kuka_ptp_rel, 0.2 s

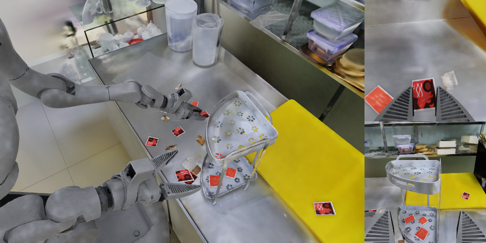R joints -129 4 7 -162 6 -16 6, 330 -258 318, 92 0 -38, -2 -100 -3, 119. L joints 42 6 18 -75 -10 31 3, 654 92 18, 75 -18 -64, -23 -97 0, 42. Camera 126 -553 983, 34 53 -78, 84 -54 0

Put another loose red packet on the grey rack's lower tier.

L: PTP_REL {A1 0.69, A2 0.26, A3 -0.22, A4 -2.49, A5 -0.09, A6 1.62, A7 0.19}
L: GRIP(36.0)
